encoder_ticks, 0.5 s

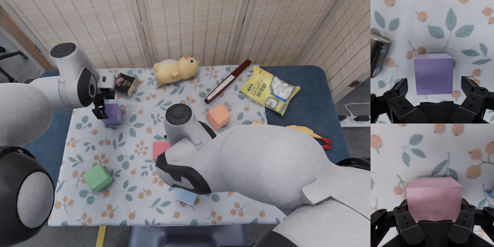R joints 14 21 14 -133 -11 154 80, 453 4 50, 0 0 -100, -100 -4 0, 64. L joints 5 29 1 -109 -1 138 48, 627 311 100, 0 0 -100, -100 -6 0, 85. Camera 208 -21 863, 41 1 -91, -1 -100 -2
2205,2290,2209,530,1920,3798,2958,64,2104,2375,2056,805,2040,3615,2589,85

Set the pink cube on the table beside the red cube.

2207,2292,2207,531,1917,3799,2960,85,2102,2411,2058,808,2040,3646,2588,85
